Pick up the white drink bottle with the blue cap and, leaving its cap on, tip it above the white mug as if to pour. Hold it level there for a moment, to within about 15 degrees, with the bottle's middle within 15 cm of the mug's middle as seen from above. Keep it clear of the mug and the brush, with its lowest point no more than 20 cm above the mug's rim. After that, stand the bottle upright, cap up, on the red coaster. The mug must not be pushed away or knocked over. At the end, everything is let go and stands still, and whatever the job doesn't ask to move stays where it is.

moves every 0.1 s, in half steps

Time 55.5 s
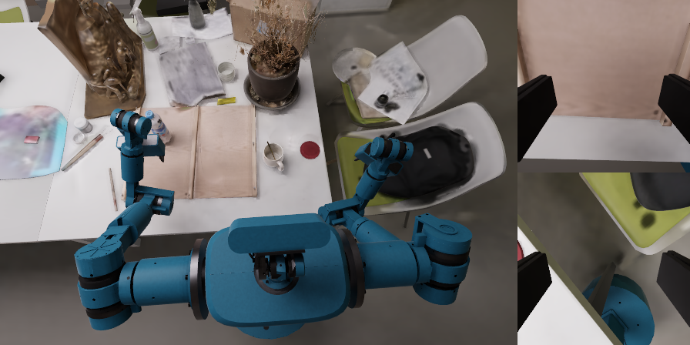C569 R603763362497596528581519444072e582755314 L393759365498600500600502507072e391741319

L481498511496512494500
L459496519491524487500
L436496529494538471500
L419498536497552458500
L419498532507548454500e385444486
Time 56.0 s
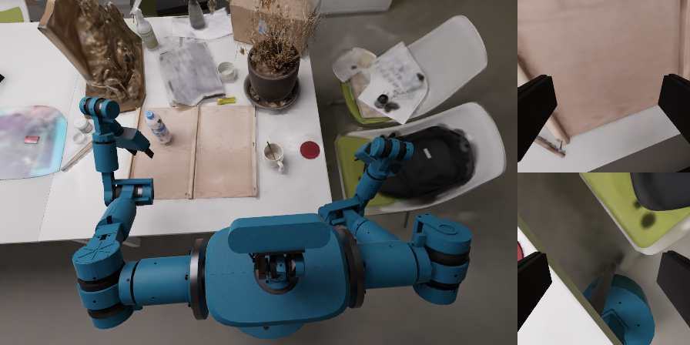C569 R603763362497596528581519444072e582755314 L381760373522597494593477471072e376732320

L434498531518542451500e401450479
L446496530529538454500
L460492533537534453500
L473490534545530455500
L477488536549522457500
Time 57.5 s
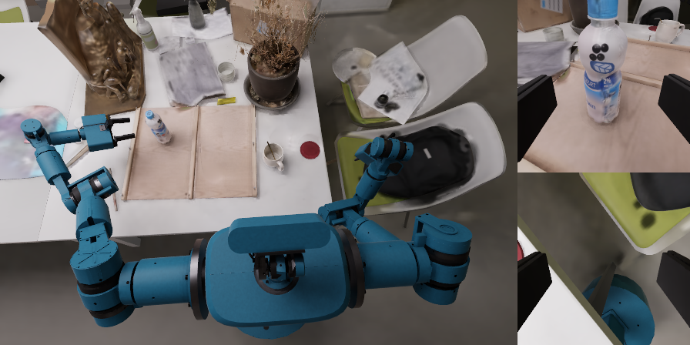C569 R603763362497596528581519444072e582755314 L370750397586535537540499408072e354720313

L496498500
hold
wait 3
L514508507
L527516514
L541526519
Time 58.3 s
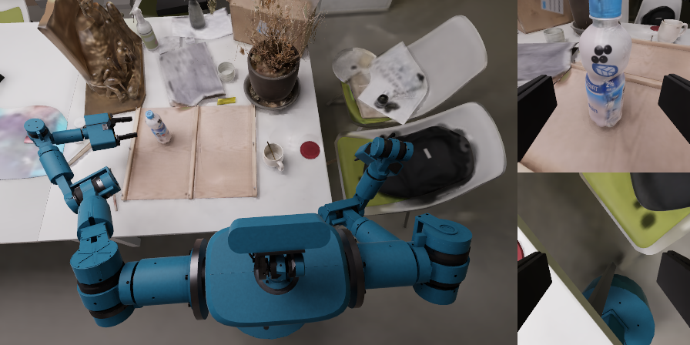C569 R603763362497596528581519444072e582755314 L373752399586534538540500408072e356721314

L548536524
L554534524
L556528524
L551524522
L543518517
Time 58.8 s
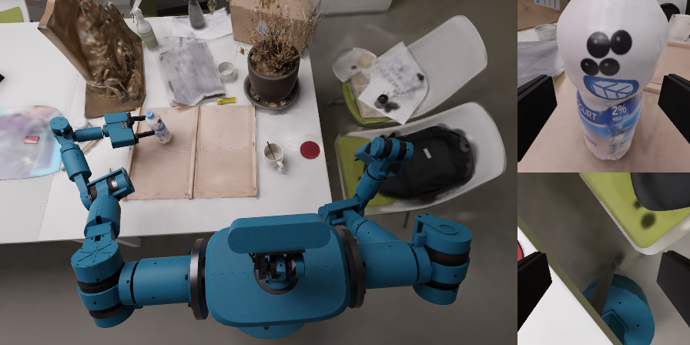C569 R603763362497596528581519444072e582755314 L387759406586534538540500408072e364727317

L533512512
L525510510
L516506507
L508504503
L504502500500500500464
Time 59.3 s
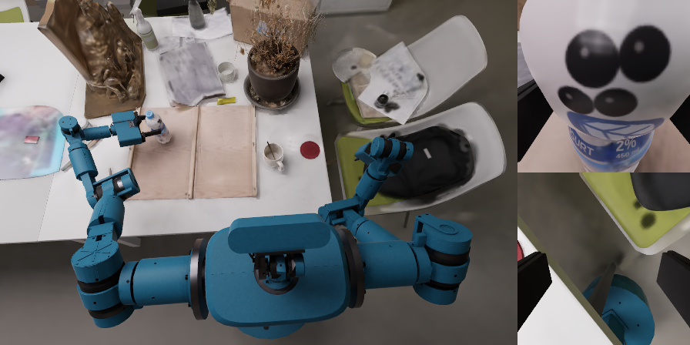C569 R603763362497596528581519444072e582755314 L392761408586534538540500408066e368728318

L502500500500500500464
L500500500500500500476
L500500500500500500478
L500500500500500500478
L500500500500500500478
L500488500
L500476500
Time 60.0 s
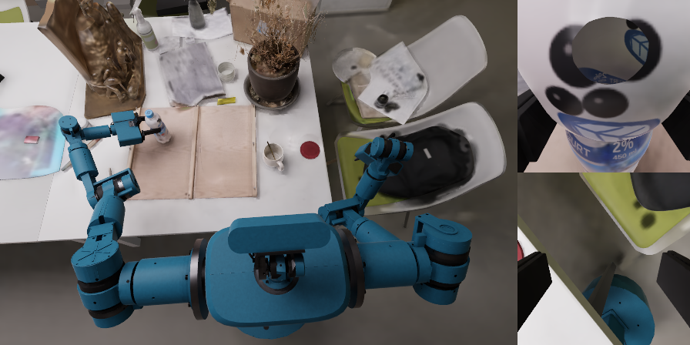C569 R603763362497596528581519444072e582755314 L392760408586535538540500408059e368729317

L500456500
L500442500
L500446502
L500454502
L500474502
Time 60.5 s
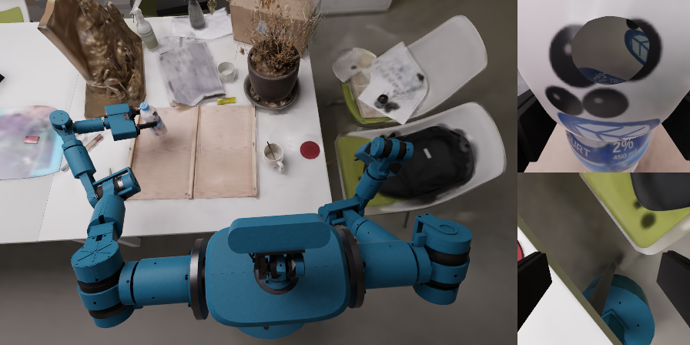C569 R603763362497596528581519444072e582755314 L392748408586535538540500408059e368728318

L500494500
hold
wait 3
L504474498
L508452497
L537434489
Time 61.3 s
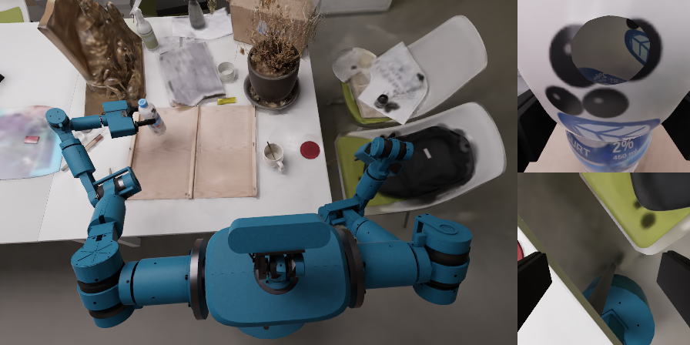C569 R603763362497596528581519444072e582755314 L394740407586535538540500409059e370729318

L564422478500504500490
L582434472502506500490
L592450469502506500490
L599466465502508500490
L603476463500508500490
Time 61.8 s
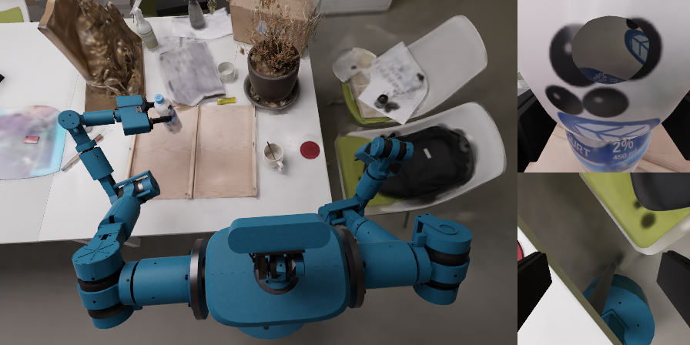C569 R603763362497596528581519444072e582755314 L417725399588534533536499407059e384737319

L605482463500506500490
L605486463502506500490
L607492462498508500490
L607496462494508502490
L607498462484508501490
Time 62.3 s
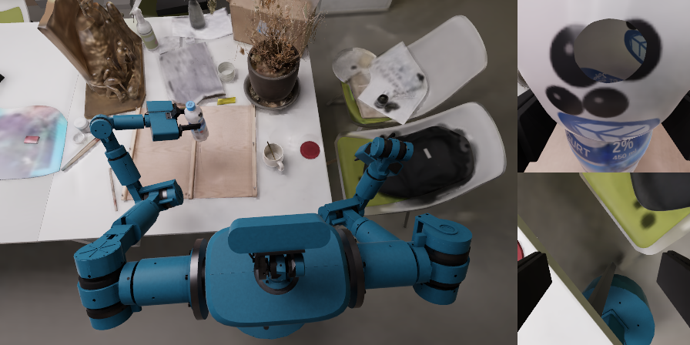C569 R603763362497596528581519444072e582755314 L446722389590536526530495405059e403743318

L607496460476508500490
L607496460468508502490
L607498460460508503490
L601502463456508505490
L597504463454508505490e521484516
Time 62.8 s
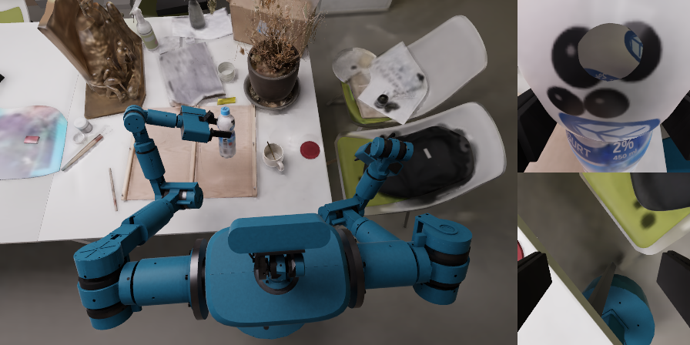C569 R603763362497596528581519444072e582755314 L475723378590544505524460412059e420740322

L589510464451506507490e503488514
L579520466451506509490
L570522473451506507490
L568524473451506507490e507484515
L562530474451504509490e491486513
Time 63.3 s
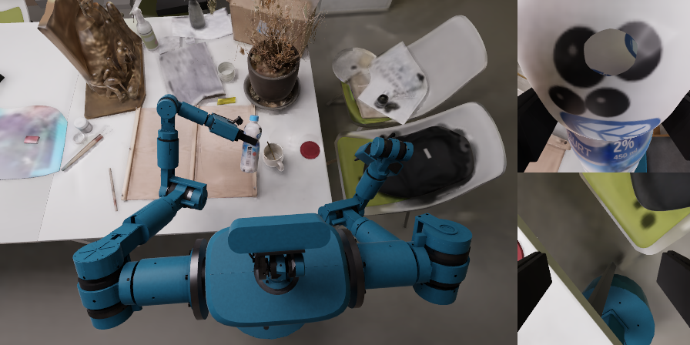C569 R603763362497596528581519444072e582755314 L494727370587546481524428435059e424736325

L556538478453504511490
L552540480451504509490
L548540479449504508490e501480516
L537544485449502508490e486478521
L527548488453502511490
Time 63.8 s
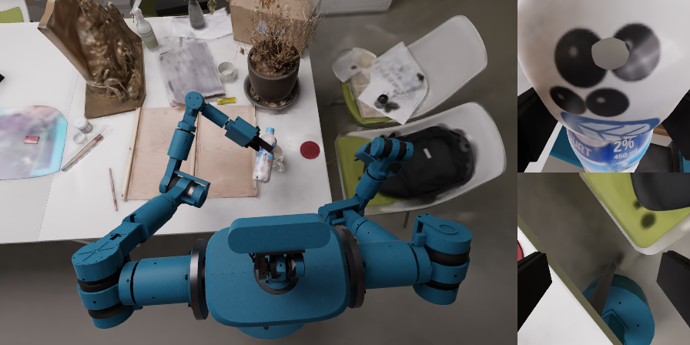C569 R603763362497596528581519444072e582755314 L507740364581537455531407479059e425731329

L513538493463502507490
L502524498474500504490
L500510500488500503490e483486513
Le481494509
hold
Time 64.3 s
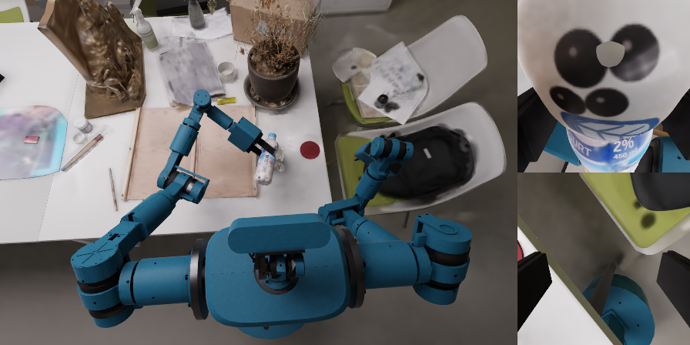C569 R603763362497596528581519444072e582755314 L509744363580532449534406493059e424727332

hold
hold
hold
hold
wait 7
L510490507512498497490
